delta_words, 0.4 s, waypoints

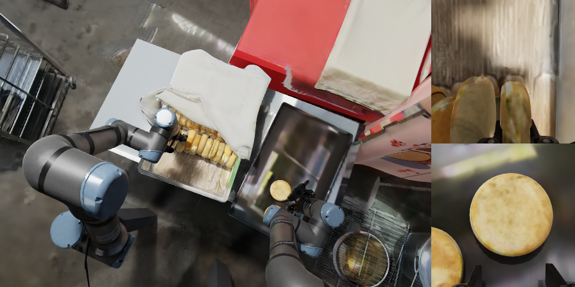R 339 1297 32, -18 96 19, 72 0 69, 63. L -186 1260 306, -5 100 2, -94 -5 34, 26. Camera 1346, 0 98 22, 100 0 0

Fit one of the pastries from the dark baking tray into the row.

R right 0 close 1 L left 1 up 1 away 2 tipaway 0 open 6
